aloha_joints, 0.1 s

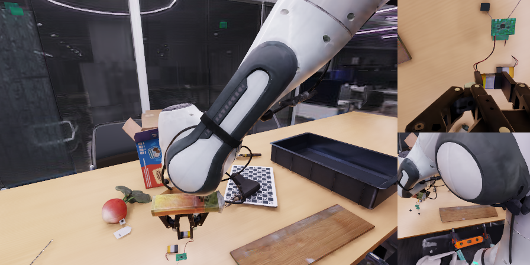R joints 35 25 -1 -121 0 146 59, 481 321 82, -2 0 -100, 44 90 -1, 30. Camera 106 480 506, 83 -46 -32, -49 -87 -2
[0.607, 0.431, -0.021, -2.107, -0.006, 2.540, 1.029, 0.34]

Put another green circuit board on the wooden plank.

[0.601, 0.370, -0.023, -2.180, -0.010, 2.557, 1.025, 0.00]
